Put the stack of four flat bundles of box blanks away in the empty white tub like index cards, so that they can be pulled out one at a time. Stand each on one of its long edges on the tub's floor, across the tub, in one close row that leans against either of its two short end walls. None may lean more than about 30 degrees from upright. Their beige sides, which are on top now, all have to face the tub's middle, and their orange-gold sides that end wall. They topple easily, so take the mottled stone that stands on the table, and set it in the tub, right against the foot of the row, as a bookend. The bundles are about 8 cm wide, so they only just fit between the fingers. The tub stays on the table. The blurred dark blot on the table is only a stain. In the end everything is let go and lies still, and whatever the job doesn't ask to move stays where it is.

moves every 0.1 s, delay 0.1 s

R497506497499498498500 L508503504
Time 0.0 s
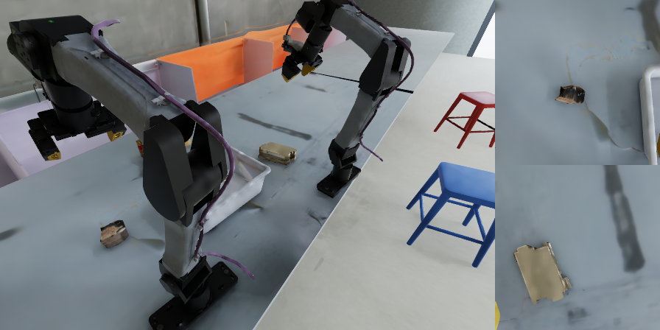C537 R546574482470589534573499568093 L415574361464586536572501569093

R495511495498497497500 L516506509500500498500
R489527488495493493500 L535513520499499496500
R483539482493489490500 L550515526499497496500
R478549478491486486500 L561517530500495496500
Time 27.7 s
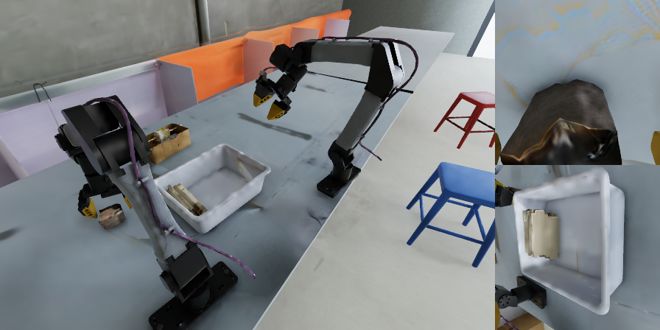C537 R514594449435569469551570550093 L402643378507599490593497536086

L498506496498504502500
L499506495498504502500
L499504496498503502500
L498502498
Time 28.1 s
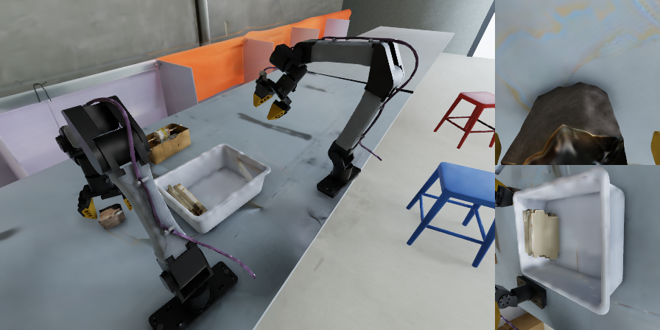C537 R514594449435569469551570550093 L401644378506599489594498534086

L498500500
hold
hold
hold
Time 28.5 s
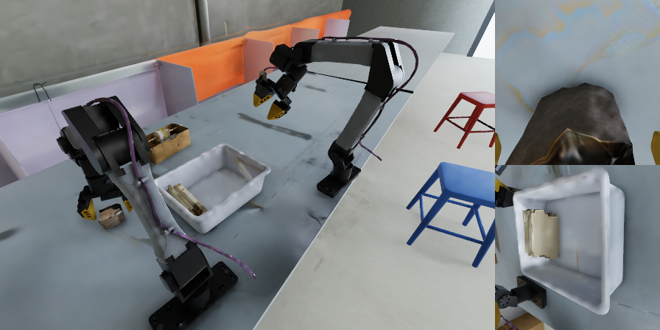C537 R514594449435569469551570550093 L401645377504599489594500533086

hold
hold
L501499499500500500460
L501499499500500500460
L501499500500500500478
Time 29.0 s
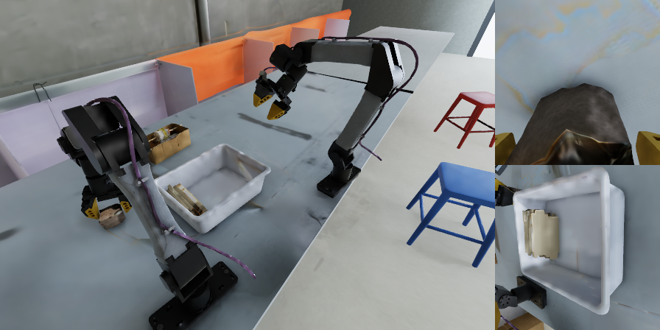C537 R514594449435569469551570550093 L401645377504599488595500533064

L501499500501500499487
L501499500501500499487
L501499500501500499487
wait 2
L501488500502502500490
L501477501503503501490
L503451503507508501490
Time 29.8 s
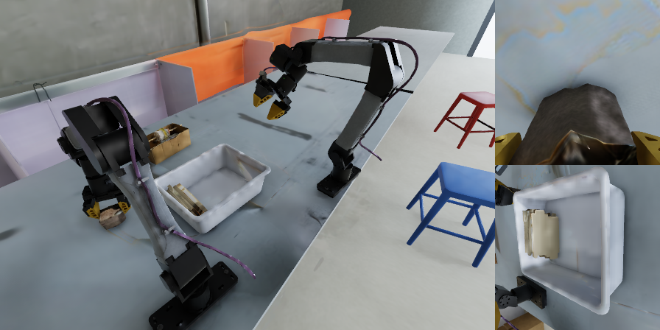C537 R514594449435569469551570550093 L401645377504599488595500532060

L504426505510512502490
L515409510513519503490
L525404515515525503490
L552429517511532500490
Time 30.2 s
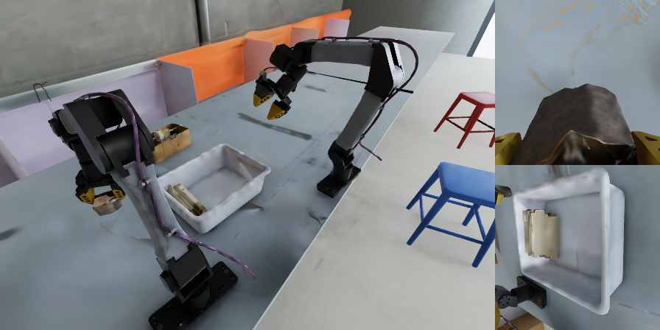C537 R514594449435569469551570550093 L401628379500600496598501520060

L572456520506538497490
L584479522502541495490
L586491520500541495490
L582494520501539496490
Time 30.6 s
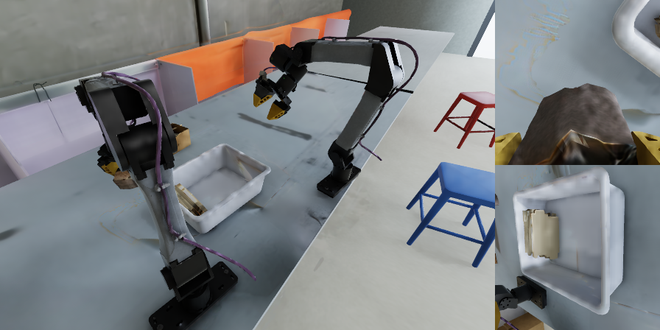C537 R514594449435569469551570550093 L422615387499600501598502480060

L578492520502538497490
L577490521503538498490
L577490522503538498490
L569508517501535500490
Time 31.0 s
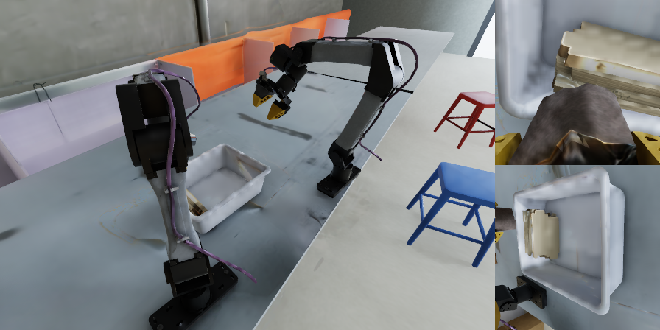C537 R514594449435569469551570550093 L448616394501600500580499440060

L560526514498532502490
L534547507497522505490
L511558508497514508490
L495555509498507509490
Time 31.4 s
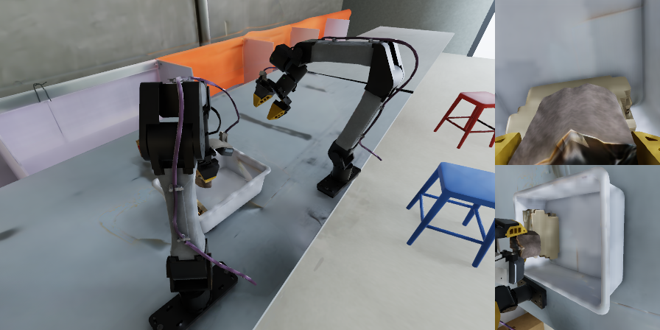C537 R514594449435569469551570550093 L468625395500600494556495417060

L488544511500504509490
L489528513504502507490
L491518511504502505490
L492515508503501504490
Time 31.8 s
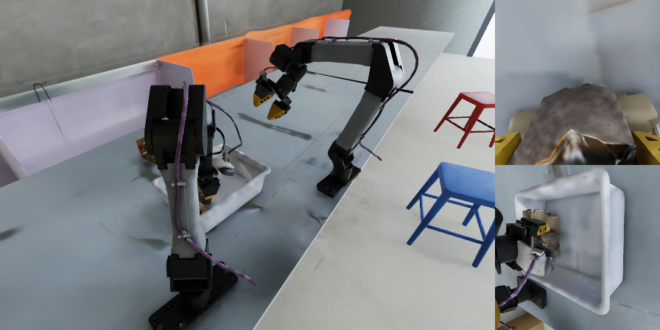C537 R514594449435569469551570550093 L466638394494599491552496415060

L492514504502501503490
L493511503
L493507503
L494503504
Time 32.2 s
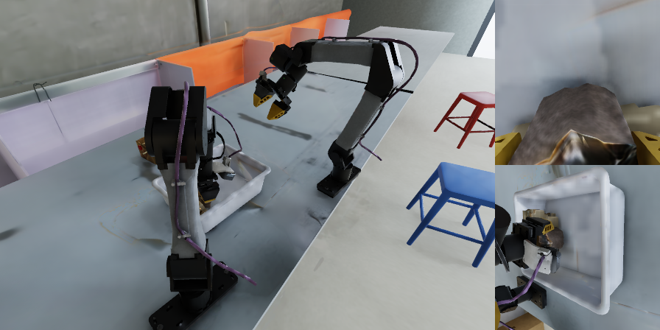C537 R514594449435569469551570550093 L466642394492599493551498414060

L495503504
L495503503
L495503503
L495502502
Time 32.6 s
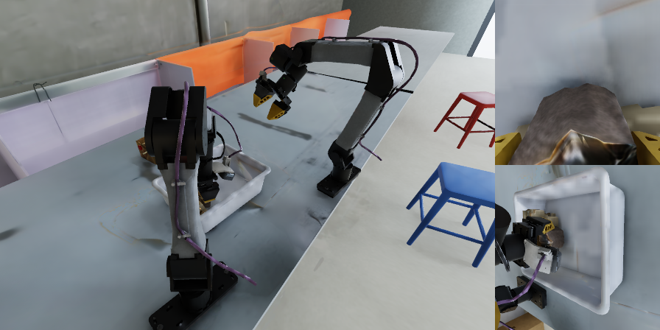C537 R514594449435569469551570550093 L465642395492599494551499414060

L496502502
L497500501
L497499501
L498499501
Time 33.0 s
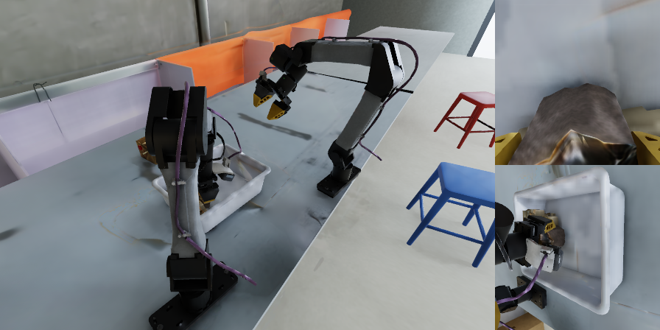C537 R514594449435569469551570550093 L465643395491599493550499414060

L498499501
hold
hold
hold
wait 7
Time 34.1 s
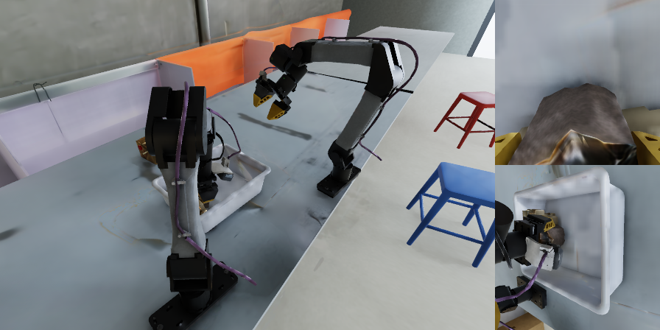C537 R514594449435569469551570550093 L464643395490599493551499414060

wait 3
L501501500500500500534
L501502500500500500534
L502502499500500499524
L502503499
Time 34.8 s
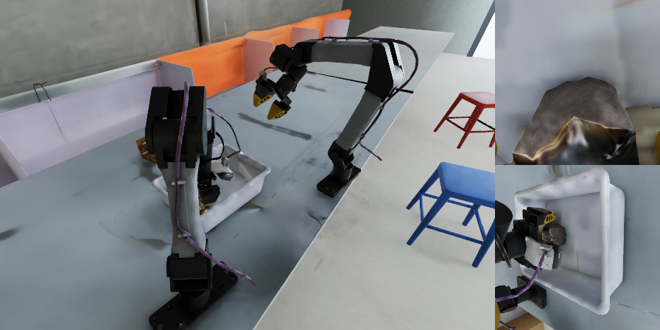C537 R514594449435569469551570550093 L464642396490599494551500414091

L503497499
L503491499
L504475500
L506461500500500497500
L509446500502500494500
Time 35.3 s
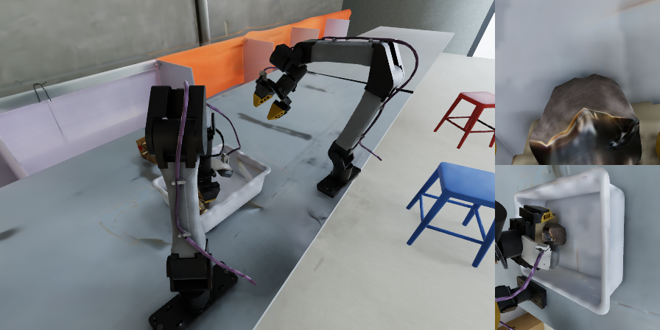C537 R514594449435569469551570550093 L464639398490599495551501414092

L512437498503500490500
L512444493503500489500
L513455490502500488500
L513476486499501490500
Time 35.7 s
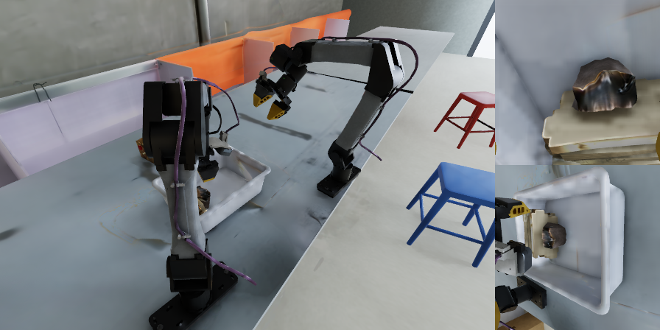C537 R514594449435569469551570550093 L464622402493600501551505414092

L513489487497501492500
L512494490498501493500
L510494493500501494500
L510494495501501494500
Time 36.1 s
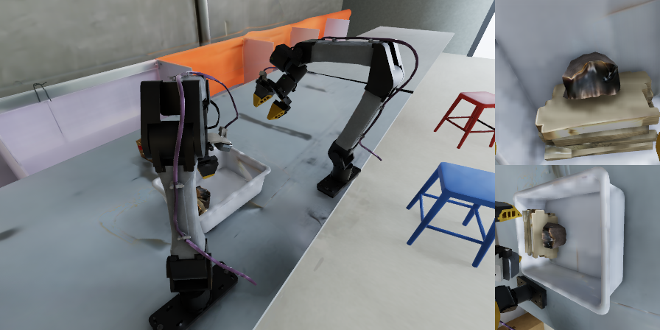C537 R514594449435569469551570550093 L465619400495600499551501414092

L510495496501500494500
L508495497501500495500
L506495497501500497500
L503497498
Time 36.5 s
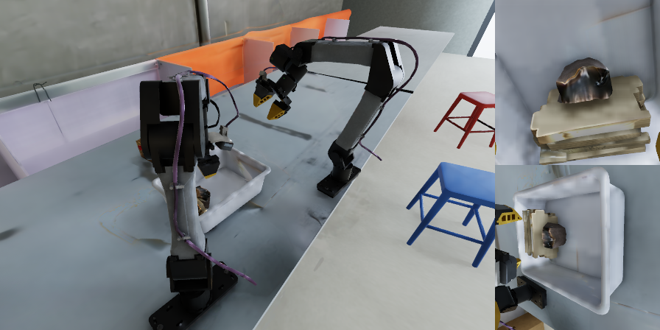C537 R514594449435569469551570550093 L466618399499600499551499414092

L501499499
hold
hold
hold
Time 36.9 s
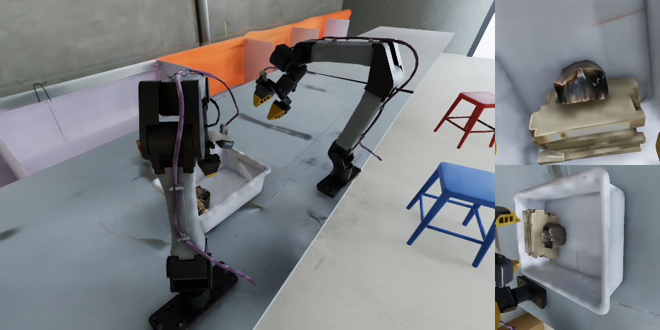C537 R514594449435569469551570550093 L467617399501600500551499414092

hold
hold
hold
hold
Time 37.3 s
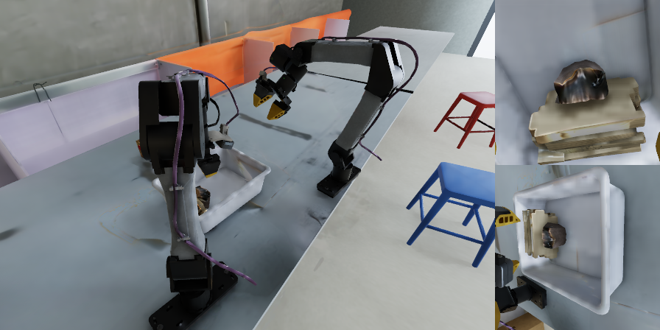C537 R514594449435569469551570550093 L467617399501600500551499414092

hold
hold
hold
hold
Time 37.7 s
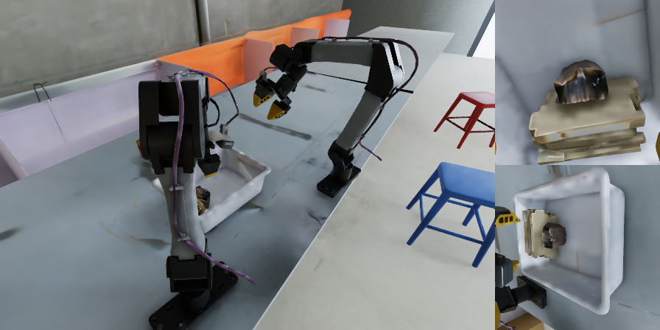C537 R514594449435569469551570550093 L467617399501600500551499414092

hold
hold
hold
hold
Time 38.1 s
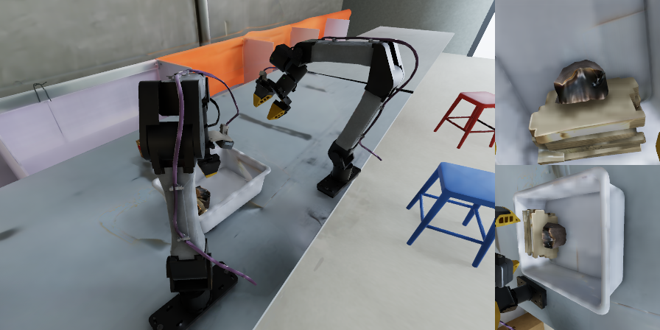C537 R514594449435569469551570550093 L467617399501600500551499414092

done
